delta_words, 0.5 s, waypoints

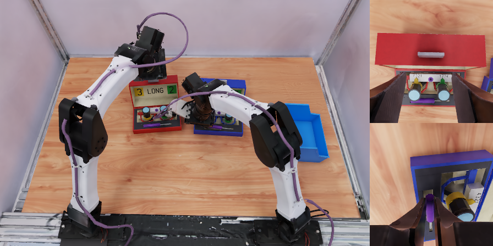R 58 891 549, -17 97 18, 11 -17 98, 11. L -134 765 674, -5 77 63, 100 0 9, 60. Camera 942, -2 85 53, 100 2 0

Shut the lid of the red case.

R up 3 tipaway 0 close 11 L open 1
